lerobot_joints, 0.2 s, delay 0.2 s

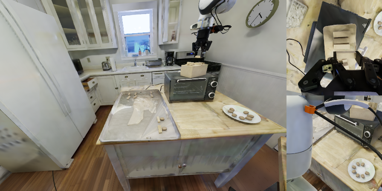R joints -35 23 11 -77 -6 100 -93, 606 -301 352, 0 -1 -100, -94 33 0, 50. Camera 298 483 428, 71 -53 -47, -63 -78 -7
{"j1.pos": -35.1, "j2.pos": 22.7, "j3.pos": 11.4, "j4.pos": -76.7, "j5.pos": -5.8, "j6.pos": 99.7, "j7.pos": -93.3, "grip.pos": 57}

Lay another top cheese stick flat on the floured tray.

{"j1.pos": -30.7, "j2.pos": 19.4, "j3.pos": 13.2, "j4.pos": -80.8, "j5.pos": -5.6, "j6.pos": 99.9, "j7.pos": -83.8, "grip.pos": 12}
